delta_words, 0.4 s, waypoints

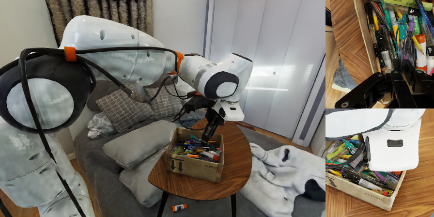R 159 423 522, -21 97 9, 53 4 85, 8. Camera 581, -1 45 89, 100 2 0

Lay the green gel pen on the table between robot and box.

R left 68 down 3 near 94 tipaway 7 ccw 10 tipright 15 close 8
